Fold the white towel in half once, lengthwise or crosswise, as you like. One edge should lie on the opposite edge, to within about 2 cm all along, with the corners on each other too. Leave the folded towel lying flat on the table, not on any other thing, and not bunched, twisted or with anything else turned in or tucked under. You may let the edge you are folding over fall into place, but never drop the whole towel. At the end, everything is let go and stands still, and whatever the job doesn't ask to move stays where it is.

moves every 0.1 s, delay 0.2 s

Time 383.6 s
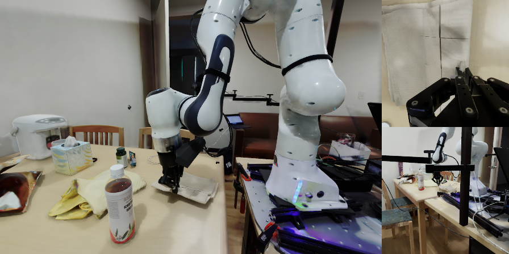C513 R492584366511599508457512410010e554427371

R527463551479495518491e558483483
R527474557478496519491e542489496
R528482561476496519491e528494509
R528493559474496518491
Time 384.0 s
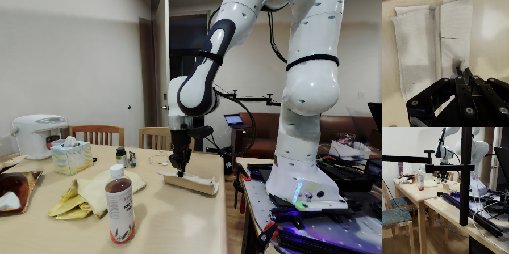C513 R497575375500599486457487411010e568421369

R525502554473496519491
R517512547474496518491
R511523543475497517491
R505530534478497515491
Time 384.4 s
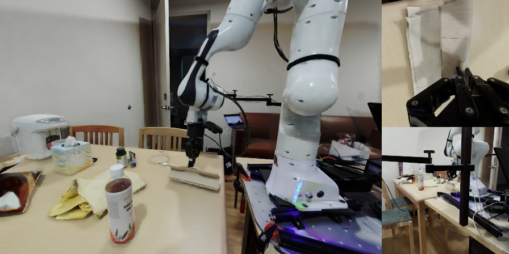C513 R506575391486591461460459418010e570421375

R501534527480497513491
R498531519484496511491e470536558
R495526514488496509491e479533550
R494516510493497507491
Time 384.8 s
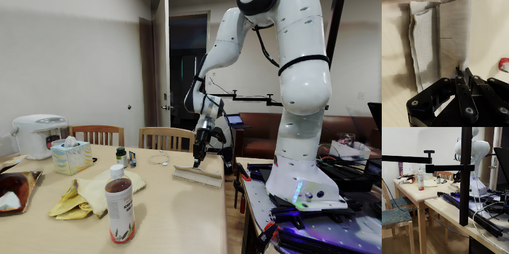C513 R511582400476577441466436431010e561428390

R493506507497497506491
R494502507501498504491
R495502507503498503491
R497502507503498503491
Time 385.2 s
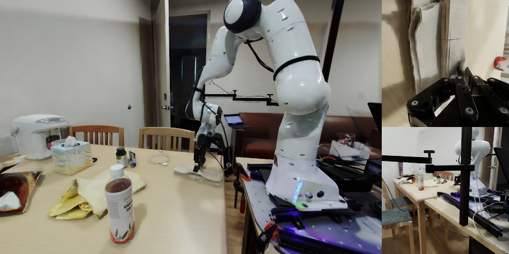C513 R510587401472568432470427439010e556435401

R498502506503498503491
R499502506503498502491
R500502505503499501491
R501502505
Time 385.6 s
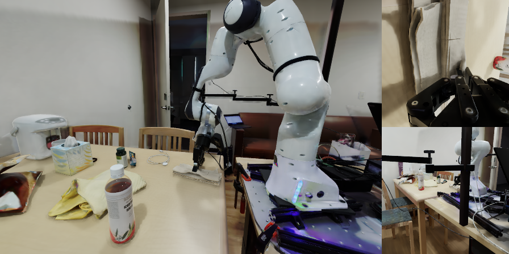C513 R509587402472568432472427438010e556435401

R502502504
R502501503
R502501503
R502501503
